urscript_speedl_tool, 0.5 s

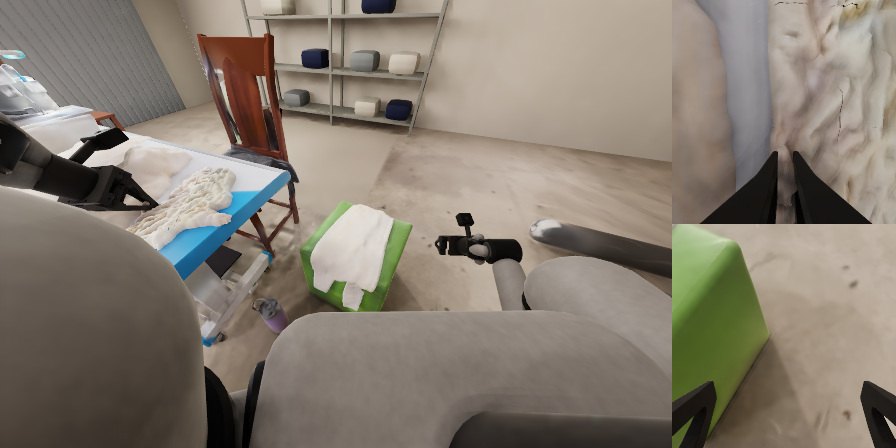R 429 568 439, -1 74 67, 100 1 1, 89. L -385 253 295, 22 87 45, 97 -17 -15, 9. Base. Camera 277, 0 72 69, 100 0 0

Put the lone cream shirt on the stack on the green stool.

speedl(in_tool([0.000, 0.000, 0.000, 0.00, 0.00, 0.00]), a=5) # right
rq_move(3) # right
speedl(in_tool([0.028, 0.019, -0.061, -0.02, -0.01, -0.01]), a=5) # left
rq_move(255) # left
set_base([0.000, 0.000, 0.000])
